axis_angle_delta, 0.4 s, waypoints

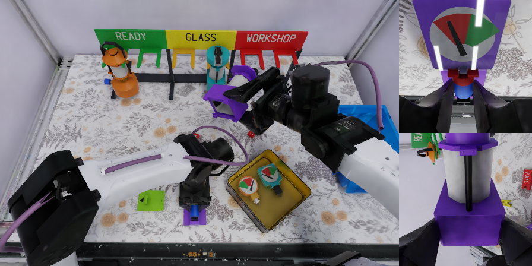R 363 -78 245, 71 53 -46, -24 -43 -87, 68. L 175 18 34, 0 0 -100, 2 -100 0, 25. Camera 14 7 708, 50 0 -87, 1 -100 1

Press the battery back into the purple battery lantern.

right position: 0.0 0.0 0.0; gripper: 2.8
left position: 0.4 -0.2 5.5; rotation: -0.33 -0.48 -0.81 5.0; gripper: 0.0
